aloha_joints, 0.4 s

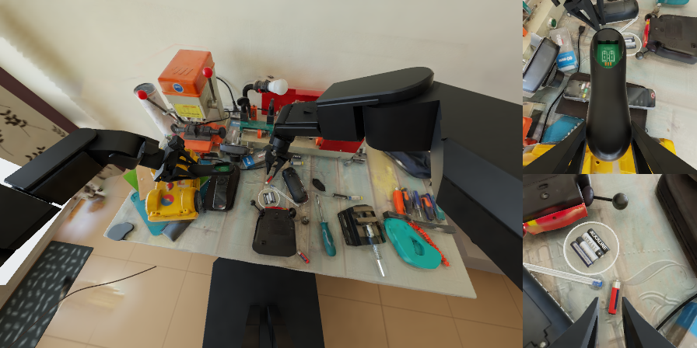R joints -69 3 116 -47 24 54 -58, 524 -18 58, -53 26 -81, 44 90 0, 22. L joints 25 -51 -35 87 46 -65 -35, 472 226 159, 7 -69 -72, -99 -11 0, 41. Torso joints 20. Base. Camera 216 25 594, 49 -1 -87, 0 -100 1
[0.436, -0.894, -0.605, 1.521, 0.796, -1.133, -0.611, 0.41, -1.212, 0.048, 2.024, -0.828, 0.422, 0.936, -1.006, 0.22, 0.020, 0.000, 0.000, 0.000]

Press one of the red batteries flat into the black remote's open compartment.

[0.436, -0.894, -0.605, 1.521, 0.796, -1.133, -0.611, 0.31, -1.176, 0.025, 1.999, -0.744, 0.505, 0.917, -1.065, 0.21, 0.020, 0.000, 0.000, 0.000]
